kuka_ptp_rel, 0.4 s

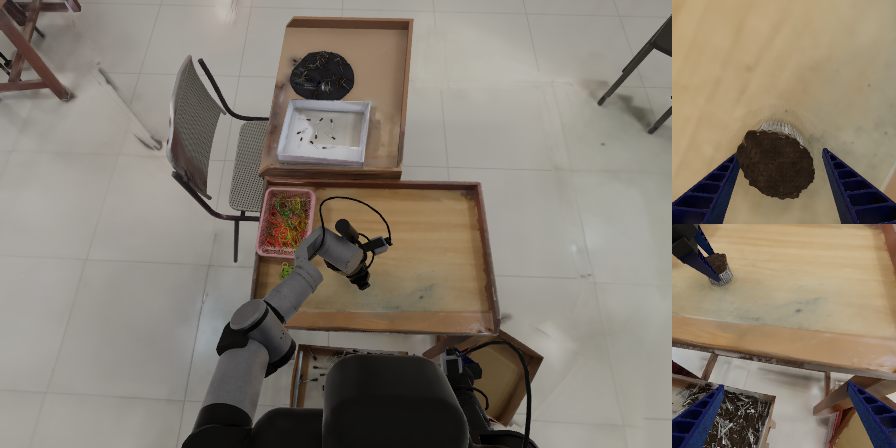R joints 49 -22 15 -143 -7 30 -88, 238 -212 104, 80 14 -58, 18 -98 0, 103. L joints -67 10 -42 -41 54 64 118, 478 -30 30, 14 -32 -94, -90 -44 2, 71. Camera 73 36 1221, 42 1 -91, 2 -100 0

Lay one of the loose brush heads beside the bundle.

L: PTP_REL {A1 -0.37, A2 0.15, A3 -0.91, A4 0.24, A5 0.61, A6 -0.28, A7 -0.40}
L: GRIP(73.6)
